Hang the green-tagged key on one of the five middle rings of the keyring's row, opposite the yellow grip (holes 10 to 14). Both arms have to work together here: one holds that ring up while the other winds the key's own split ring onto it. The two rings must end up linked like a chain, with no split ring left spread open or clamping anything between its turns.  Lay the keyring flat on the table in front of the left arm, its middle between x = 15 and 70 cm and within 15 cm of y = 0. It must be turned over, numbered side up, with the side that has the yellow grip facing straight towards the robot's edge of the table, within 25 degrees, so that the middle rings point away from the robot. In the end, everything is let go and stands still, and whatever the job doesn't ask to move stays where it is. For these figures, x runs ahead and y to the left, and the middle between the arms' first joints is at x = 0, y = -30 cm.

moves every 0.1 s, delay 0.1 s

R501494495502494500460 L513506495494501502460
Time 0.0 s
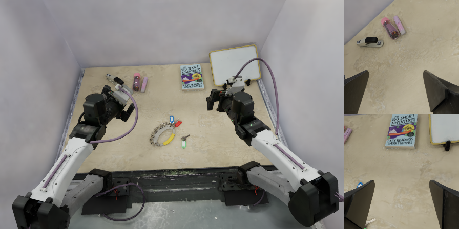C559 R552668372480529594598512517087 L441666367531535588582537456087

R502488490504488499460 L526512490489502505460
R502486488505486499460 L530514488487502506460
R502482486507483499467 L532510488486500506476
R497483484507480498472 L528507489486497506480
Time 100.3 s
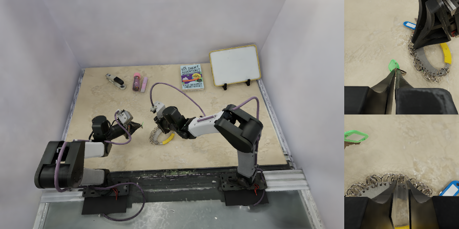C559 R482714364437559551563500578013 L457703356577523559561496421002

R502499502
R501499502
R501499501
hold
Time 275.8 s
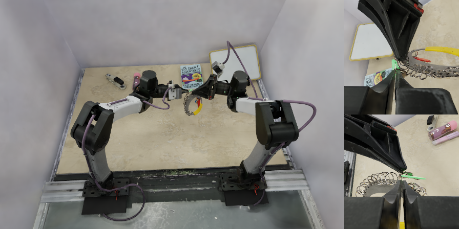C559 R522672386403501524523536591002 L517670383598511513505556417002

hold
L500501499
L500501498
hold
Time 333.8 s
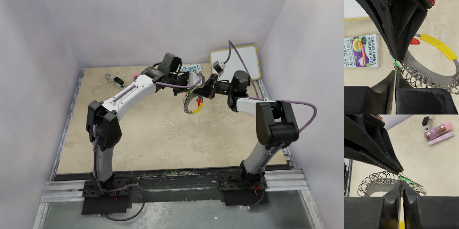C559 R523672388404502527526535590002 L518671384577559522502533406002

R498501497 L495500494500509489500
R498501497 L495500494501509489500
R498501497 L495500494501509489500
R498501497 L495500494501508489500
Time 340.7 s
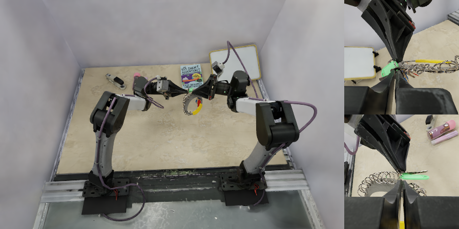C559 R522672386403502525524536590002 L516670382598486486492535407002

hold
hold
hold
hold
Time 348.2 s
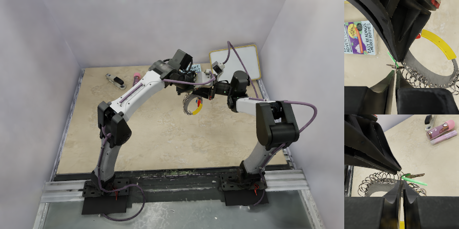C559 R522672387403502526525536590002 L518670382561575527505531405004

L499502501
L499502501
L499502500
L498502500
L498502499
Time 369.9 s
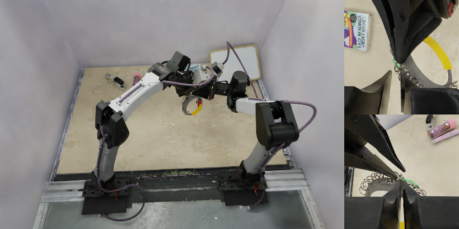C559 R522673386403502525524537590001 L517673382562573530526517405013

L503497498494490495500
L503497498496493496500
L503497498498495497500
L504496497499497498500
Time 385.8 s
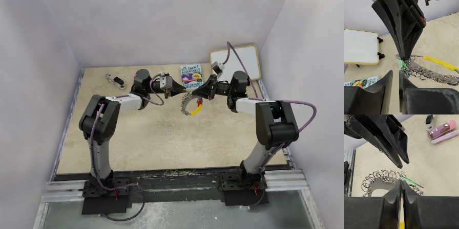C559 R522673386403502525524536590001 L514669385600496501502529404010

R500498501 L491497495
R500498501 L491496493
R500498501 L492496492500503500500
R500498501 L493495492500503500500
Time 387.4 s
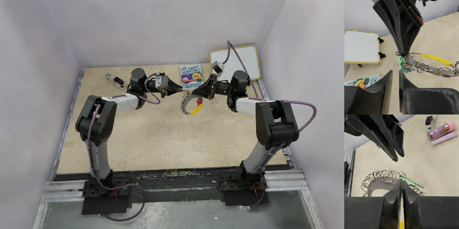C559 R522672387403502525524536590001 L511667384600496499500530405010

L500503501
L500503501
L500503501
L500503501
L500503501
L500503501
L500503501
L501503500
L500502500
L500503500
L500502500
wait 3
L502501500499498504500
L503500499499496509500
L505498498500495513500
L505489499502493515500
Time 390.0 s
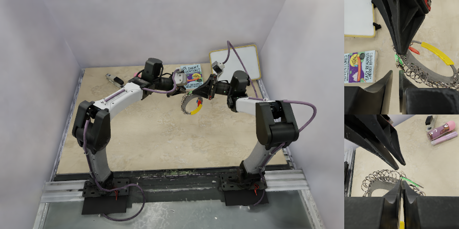C559 R522672387403502525524536590001 L515669383591539516506526404010

L500495499503491523500
L500504499501491524500
L500512500500491524500
L499516500499492524500
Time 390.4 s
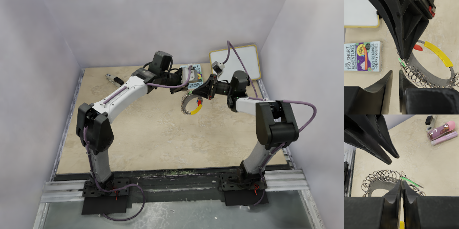C559 R522672387403502525524536590001 L516665383580554524509530405010

L497515500499492522500
L497510500500493520500
L497506500500495515500
L499505500501497510500
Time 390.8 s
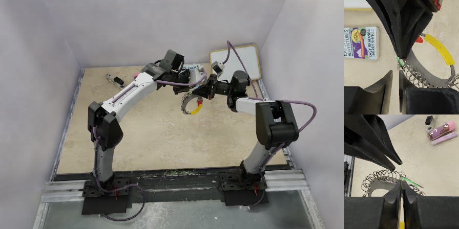C559 R522672387403502525524536590001 L516669383567568528510529405010

L500505500501499506500
L502504501501500503500
L506503502
L508503502
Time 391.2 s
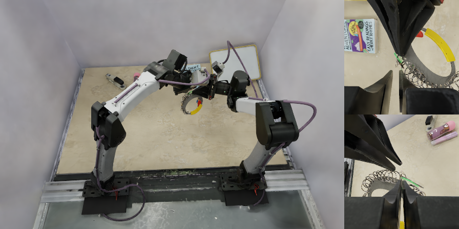C559 R522672387403502525524536590001 L515670383563572529511529405010

L508501502
L507499501
L507497501
L507496500
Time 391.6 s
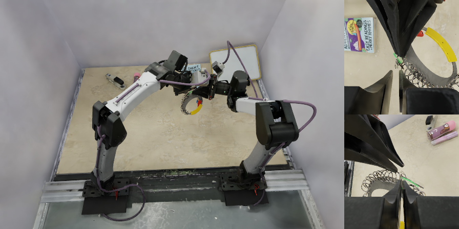C559 R522672387403502525524536590001 L515671383563572529510528405010

L507496500
L507496501
L505497501
L502499501
hold
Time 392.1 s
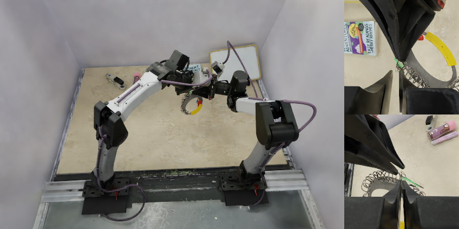C559 R522672387403502524524536590001 L517671383564572529510530405010

hold
hold
L499500500500500500506
L499500499500500500506
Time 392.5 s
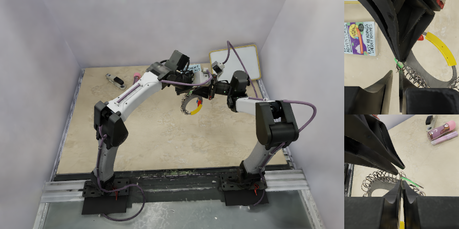C559 R522672387403502524524536590001 L517671383564572529509530405011

L499501499
hold
L500501499
L500502499
L501502499
L501502499
L501502499
L501502499
L501502499
L501502499
L501502499
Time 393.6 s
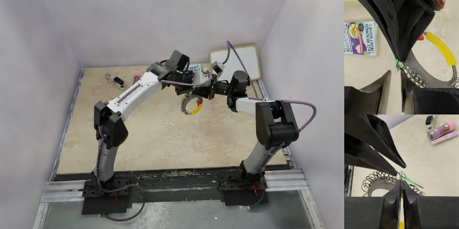C559 R522672387403502524524536590001 L517671383563572529509530405015

hold
hold
L501498501
L500498501
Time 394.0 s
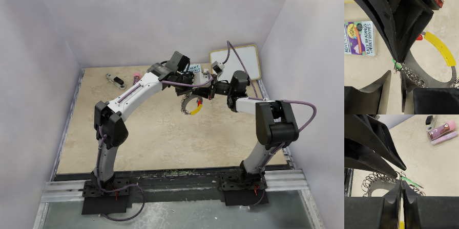C559 R522672387403502524524536590001 L517672383563572528509530405015

L500498500
hold
hold
L499498500500500500495
L499498500500500500495
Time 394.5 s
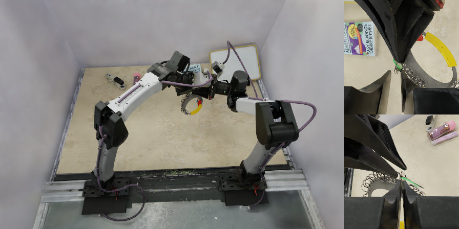C559 R522672387403502524524536590001 L517672383564572529509530405014

L499498500500500500495
L499498500500500500495
L499498500500500500495
L499498500500500500495
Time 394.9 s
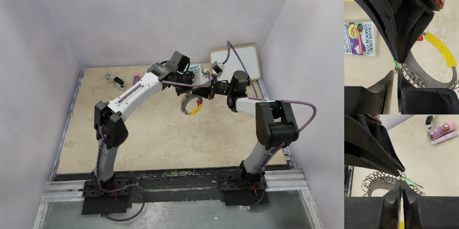C559 R522672387403502525524536590001 L517672383564572529509530405006

L500498499500500500495
hold
hold
L499498500500500500507
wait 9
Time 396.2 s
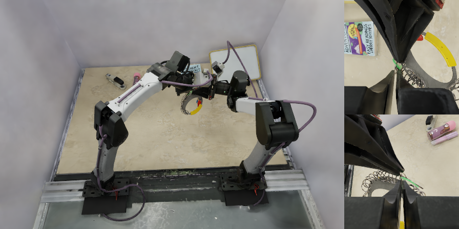C559 R522672387403502524523536591001 L517672383563572528509530405004

hold
L500499500503500499500
L501499500506500499500
L501499500509500499500
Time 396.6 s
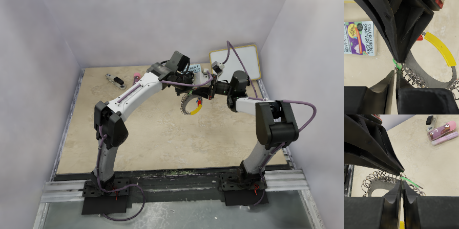C559 R522672386403502524523535591001 L517671383563572529509530405004

L500499501511500498500
L500499501512500498500
L501499501512500498500
L501499501512500498500
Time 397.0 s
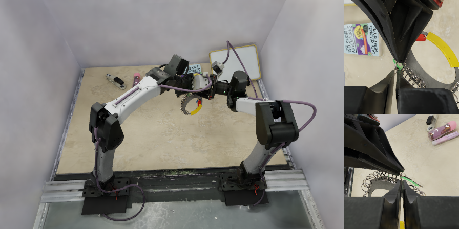C559 R521672386403502524523535591001 L517671383564568535509539408004

L501498502512500498500
L500499502512500498500
L501498502512500498500
L501498502512500498500
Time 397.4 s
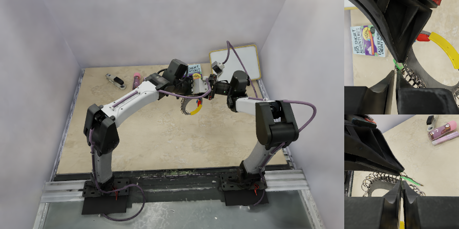C559 R521672386403502524523536591001 L517671383565564541509547412004

L501498502513500498500
L500498502513500498500
L500498502513500498500
L500498502510500498500
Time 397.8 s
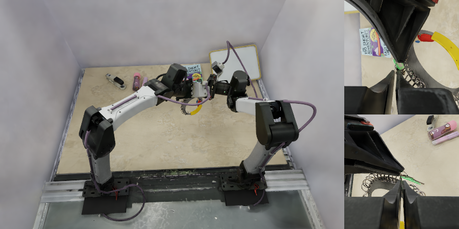C559 R521672386403502524523536591001 L517671383566559546508556417004

L501498502507500498500
L501498502505499498500
L501498502504499499500
L501498501503499499500
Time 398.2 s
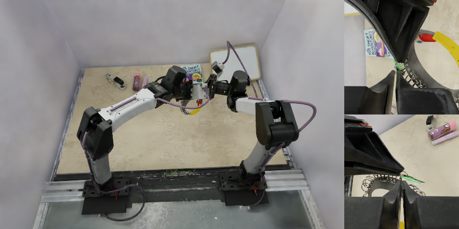C559 R522672386403502524523536590001 L517671383566557548508558419004

L501498501503499499500
L501498501503500499500
hold
hold
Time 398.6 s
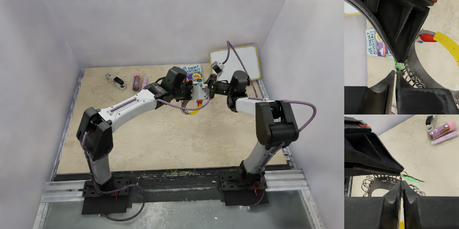C559 R522672387403502525524536590001 L517671383566556549508560420004

hold
hold
hold
L500499500500502497490
L500498500500504494497
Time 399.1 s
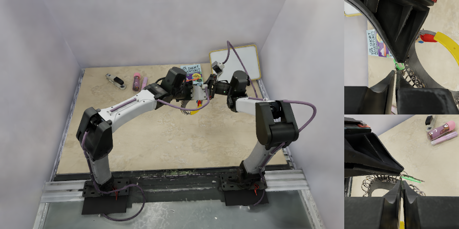C559 R522672387403502525524536590001 L517671383566556550509560421003

L499498500501505492498
L500498499500508491498
L500498499499509490498
L500499499498509490498
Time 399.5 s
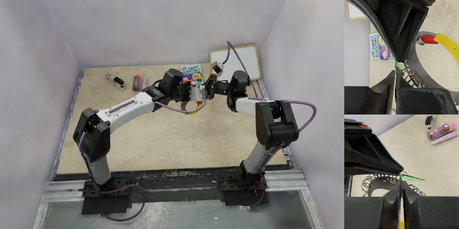C559 R522672387403502525524536590001 L517671383572550548509562422003

L500499499498509490498
L500499499499509490498
L500499499499509490498
L500499499499509490498
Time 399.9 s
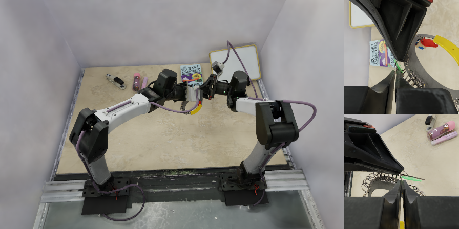C559 R522672387403502525524536590001 L517671383579543543510561422003

L500499499499509490498
L500499499498510490498
L500498499498509490498
L500498499498509490498
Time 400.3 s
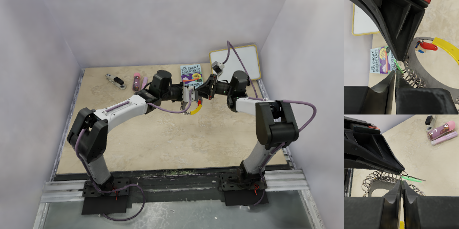C559 R522672387403502525524536590001 L517671383586536537509561421003

L500498499498509490498
L500499500498509490498
L499499500498509490498
L500500500498509490498
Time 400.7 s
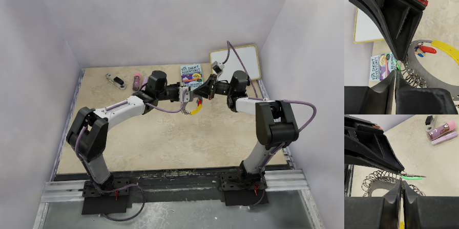C559 R522672387403502525524536590001 L517670383591529531508561421002

L500500501498508489498
L500500502498508489498
L501500503498507491498
L502500504499505494498
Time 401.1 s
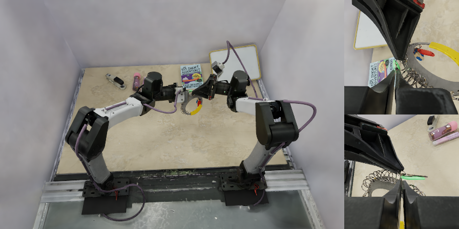C559 R521672386403501523522535591001 L516670382594521526508560420002

R501502501 L503501504499504496498
R501502501 L503501504499503497498
R501502501 L503501504499503497498
R501502501 L503501504499503497498
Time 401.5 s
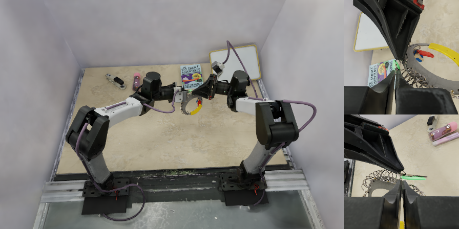C559 R521672386403501523522535591001 L517670382595520525508560420002

R501502501 L503501504499502497498
L502501503
L501501502
R500502499
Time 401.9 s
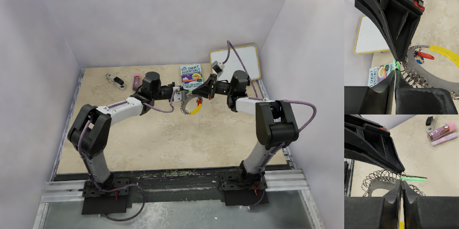C559 R522672387403501524523535591001 L517670383596517522508559420002

R500501498
hold
hold
hold
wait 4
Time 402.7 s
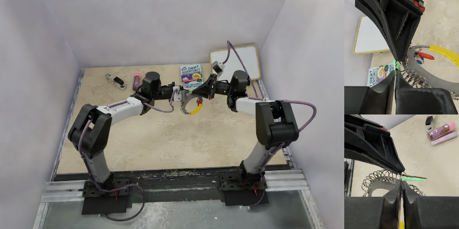C559 R522672387403502524523535591001 L517670383596517522508559420002

hold
L500500501500500501514
L500500501500500501508
L500500501501500500506
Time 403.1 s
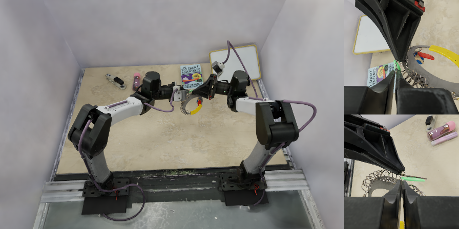C559 R522672387403502525524536590001 L518668383596517522508559420013

L498506499
L498506499
L498506499
L498506499
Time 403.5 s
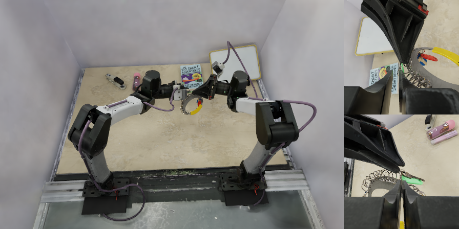C559 R522672387403502525524536590001 L518668383596517522508559420009

L498506499
L498506499
L498506499
L497505499
L496504499
L494501499
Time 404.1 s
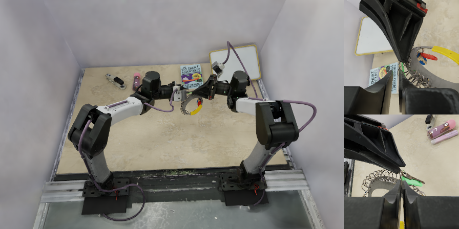C559 R522673386403502525524537590001 L517670383596517522508560420009

L492499498
L491497496
L490494495
L492490493
